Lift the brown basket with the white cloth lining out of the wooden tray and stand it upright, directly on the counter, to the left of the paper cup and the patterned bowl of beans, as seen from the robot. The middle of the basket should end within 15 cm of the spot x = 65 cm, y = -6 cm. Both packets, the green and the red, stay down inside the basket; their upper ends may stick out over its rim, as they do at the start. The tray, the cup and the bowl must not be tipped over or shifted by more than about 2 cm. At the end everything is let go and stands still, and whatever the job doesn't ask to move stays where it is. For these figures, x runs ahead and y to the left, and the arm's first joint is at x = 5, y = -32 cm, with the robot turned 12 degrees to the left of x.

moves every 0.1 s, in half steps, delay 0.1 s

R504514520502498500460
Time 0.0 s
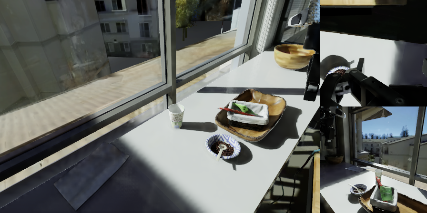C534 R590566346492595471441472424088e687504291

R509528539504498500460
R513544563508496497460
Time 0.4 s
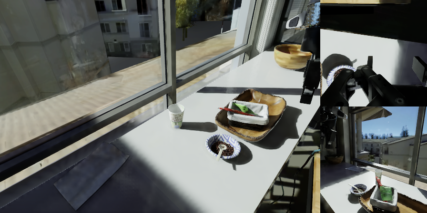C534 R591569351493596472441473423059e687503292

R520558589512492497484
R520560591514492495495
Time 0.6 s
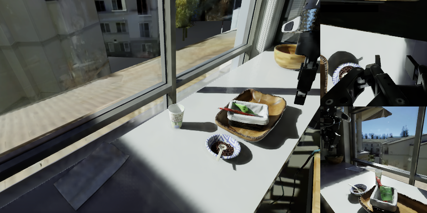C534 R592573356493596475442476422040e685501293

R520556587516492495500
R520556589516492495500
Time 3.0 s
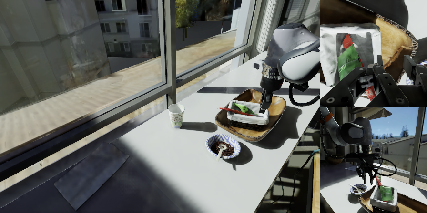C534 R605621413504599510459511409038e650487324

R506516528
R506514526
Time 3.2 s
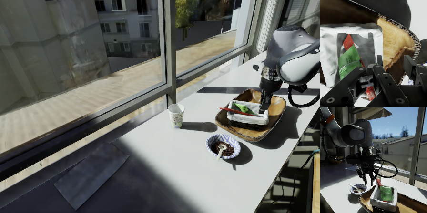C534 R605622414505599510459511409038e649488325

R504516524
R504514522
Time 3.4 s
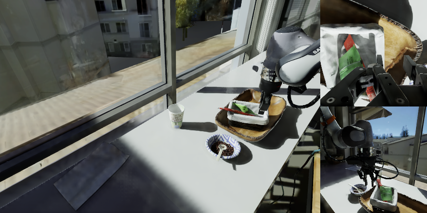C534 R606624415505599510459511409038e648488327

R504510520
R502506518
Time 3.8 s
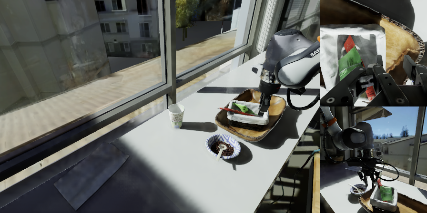C534 R606625415505599510460512409038e646488328

R502498518
R501498516
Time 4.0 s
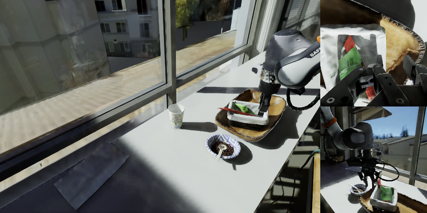C534 R606625416505599510460512409038e646488328

R501498514
R501500508
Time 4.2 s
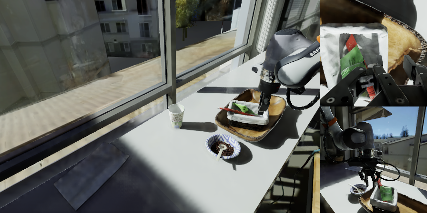C534 R606625417505599511460512409038e646488328

R500500504
hold
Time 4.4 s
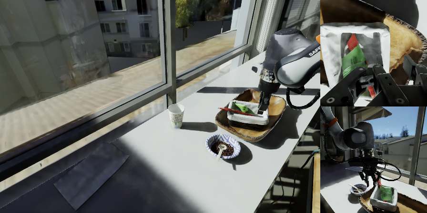C534 R606625418505599512460513409038e646488329

hold
hold
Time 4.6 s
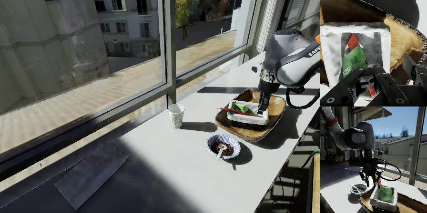C534 R606625418505599512460513409038e645488329

hold
R499520506500498500500
R497542512500496500500
R497562514498494500500
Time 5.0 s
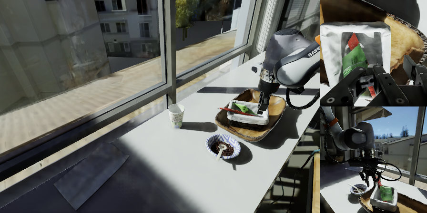C534 R606626418505599512461513409038e645488330

R497576514498492500500
R497560510498494498500
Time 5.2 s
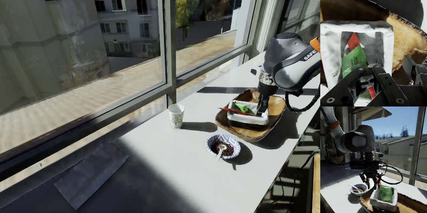C534 R606630419504599512462513408038e642489332

R497554510
R495546508
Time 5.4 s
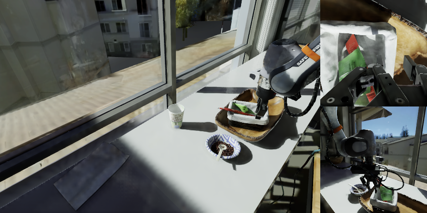C534 R607635420504599512464513408038e638490336

R493542507
R490534505
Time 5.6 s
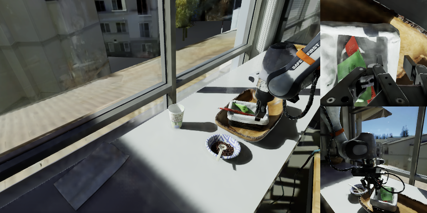C534 R607638421505599512464513407038e635491339

R490530503
R488524501
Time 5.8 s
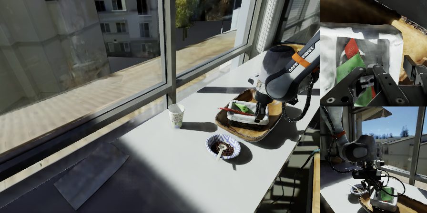C534 R608641421505599512464513407038e633492341

R488522499
R488522499
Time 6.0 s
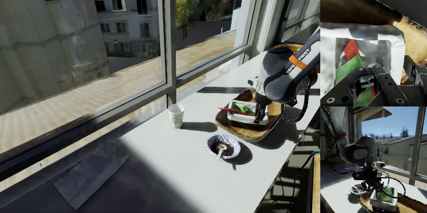C534 R608642422505599512465513407038e631493342

R488516499
R490516499
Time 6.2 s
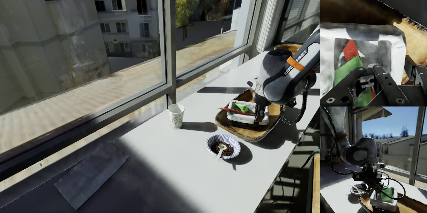C534 R607644422505599512465513407038e630493343

R490518499
R490514499
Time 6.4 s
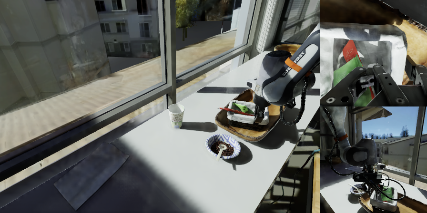C534 R607645422505599512465513407038e629494344

R492510497500500502462
R492504499500500502462
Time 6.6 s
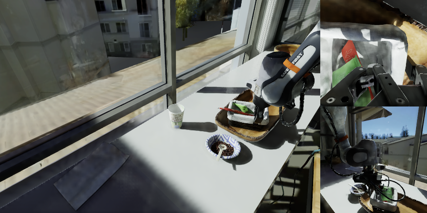C534 R607646422505599512465513407037e628494345

R492502497498502502464
R492500497498502502475
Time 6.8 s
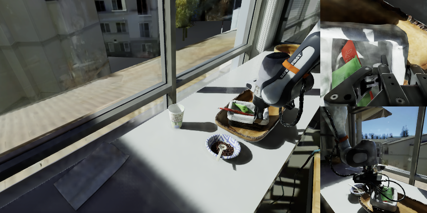C534 R607646422505599512465513407020e628494345

R494500497498502502485
R494500497498500500489
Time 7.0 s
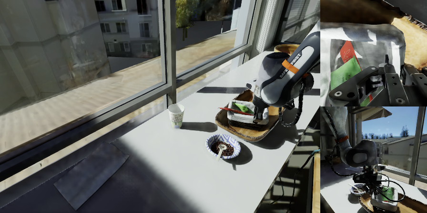C534 R607646422505599512464513407011e628494345

R496500496498500500489
R496500496500500500489
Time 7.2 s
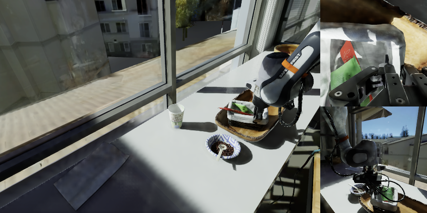C534 R607646422504599512464513407011e628494345

hold
hold
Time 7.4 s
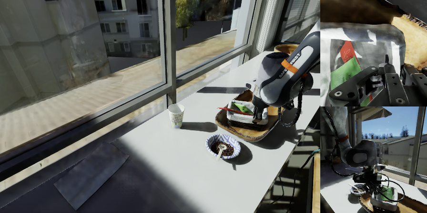C534 R606646422504599512464513407011e628494345

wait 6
R500486498
R500472498
R500440498
R502408498
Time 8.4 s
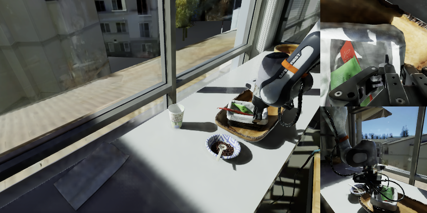C534 R606646422505599512464513407011e628494345

R494370497
R487346493
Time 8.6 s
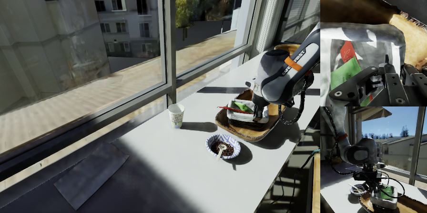C534 R606642422506599511465512407011e631493342

R472336482
R459338471
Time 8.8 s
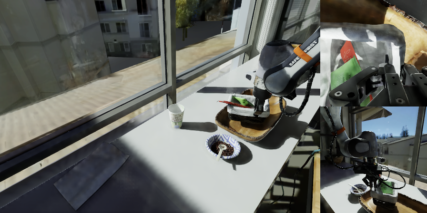C534 R605633422506599511465512407011e637490336

R468382475
R480426482
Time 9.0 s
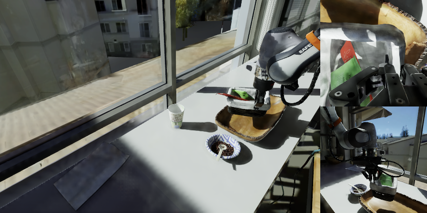C534 R601622420505599511464512407011e644488330

R497462490
R506484495
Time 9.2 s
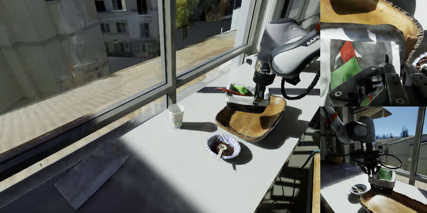C534 R599617419504599511464512407011e647488326

R508490497
R506490497
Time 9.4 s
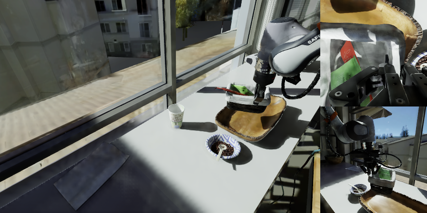C534 R599616419504599511464512407011e648488326

R504490498
R502490498
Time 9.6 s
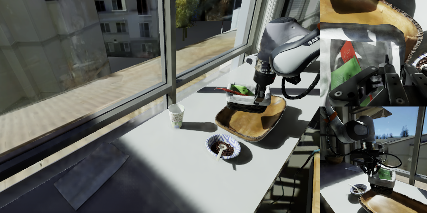C534 R600616419505599511464512407011e648488326

R502490498
R500492498
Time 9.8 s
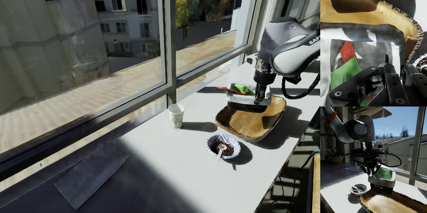C534 R600616419505599512464513407011e648488325

hold
hold
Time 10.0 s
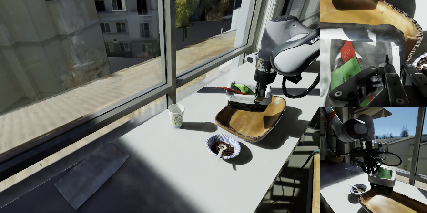C534 R600615419505599512464513408011e649488325

hold
R502504500
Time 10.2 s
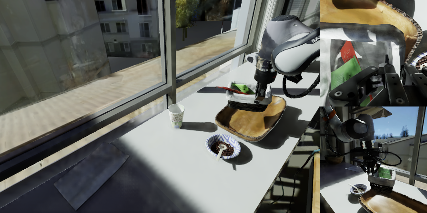C534 R600615418504599512464513408011e649487325

hold
hold
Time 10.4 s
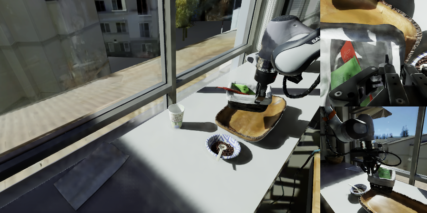C534 R600615418504599512464513408011e649487325

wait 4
R477502492
R456500482
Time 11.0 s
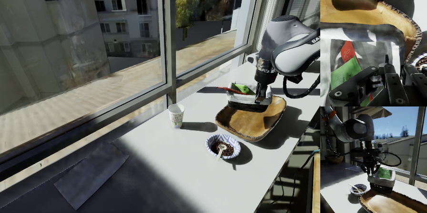C534 R600615418505599512464512407011e649487325

R431502468
R416502459
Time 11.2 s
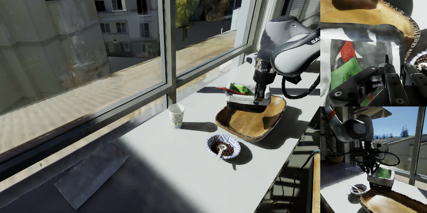C534 R597615417504599512464513407011e649487325

R416502459
R416504457
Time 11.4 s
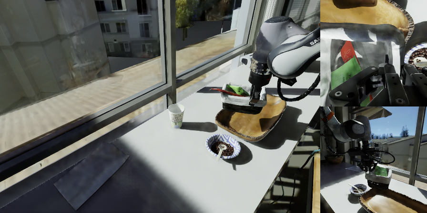C534 R591614414504599513465513407011e648487324

R416506457
R420506461
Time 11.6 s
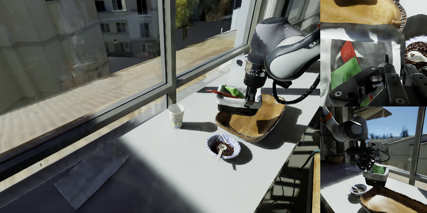C534 R585614410504599514465514407011e647487324

R416508461496504498490
R413508463494504499490
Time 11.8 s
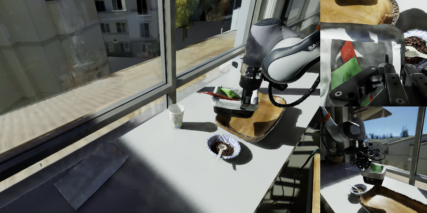C534 R579614407504599514466514407011e646487324

R413508465494504499490
R409508464494504499490
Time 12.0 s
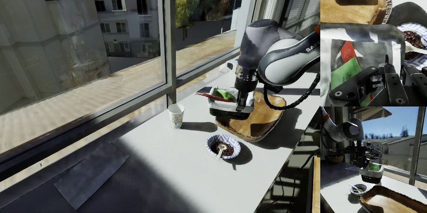C534 R574614404503599514466515407011e644487324

R406510462494504499490
R408510462494504499490
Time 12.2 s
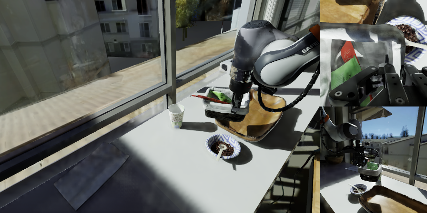C534 R568614401503599514466515407011e642487325

R408510460494504497490
R406512458494504497490
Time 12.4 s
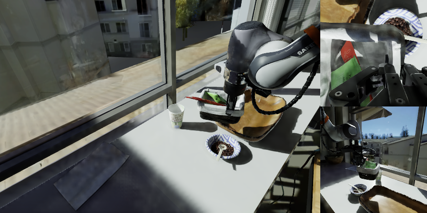C534 R562614398503599514466515407011e639488325

R408512460494504497490
R406512458494504499490
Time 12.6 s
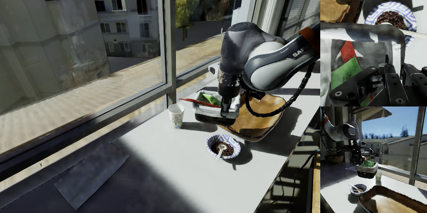C534 R556614395503599515466515407011e637488326

R404514458492504499490
R408514460492504499490
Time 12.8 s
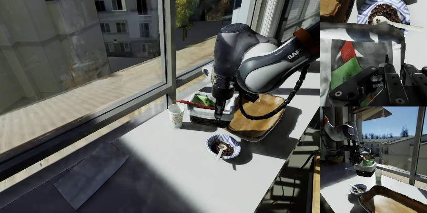C534 R549613392503599515466515407011e634488326

R406514458492504497490
R404514456494504497490
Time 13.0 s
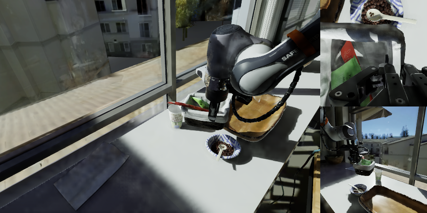C534 R544613389503599515465515407011e630489327

R406514456494504497490
R404516454492504497490
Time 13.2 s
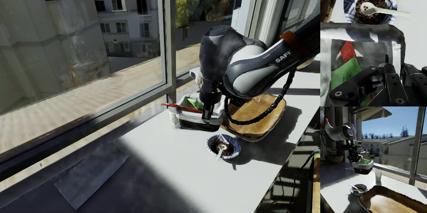C534 R537613386503599515465515407011e627490328

R404518454492504497490
R408518456492504497490
